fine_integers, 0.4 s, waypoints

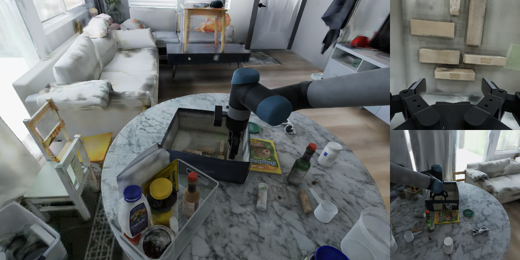R 685 -44 67, -1 0 -100, 67 -74 -1, 85. Camera 376 437 585, 57 -54 -62, -66 -75 4
68487,-4425,6723,-29271,-11290,126,8486

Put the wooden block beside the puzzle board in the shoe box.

65914,-4735,17648,-25682,-17501,1069,4463
